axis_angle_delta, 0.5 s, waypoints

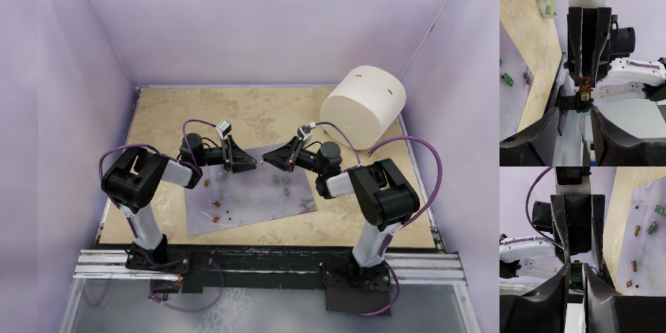R 315 -19 167, 35 94 0, 12 -4 -99, 12. L 296 29 155, 22 -97 -4, -12 -6 99, 33. Camera -139 -23 915, 48 7 -87, 8 -100 -3

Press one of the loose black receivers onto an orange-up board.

right position: -2.3 -2.2 -3.0; rotation: -1.00 0.06 0.00 22.1; gripper: 0.0
left position: 3.4 1.8 -1.5; rotation: 0.92 -0.28 -0.27 21.7; gripper: 3.4
